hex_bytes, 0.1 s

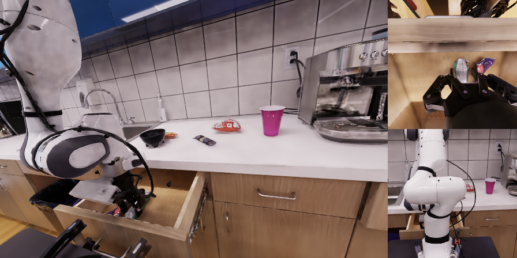R -267 378 357, -1 100 0, -96 -1 28, 59. Camera 245, -4 30 95, 99 13 0

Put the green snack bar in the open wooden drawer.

7FC7F76B57FD80280A524
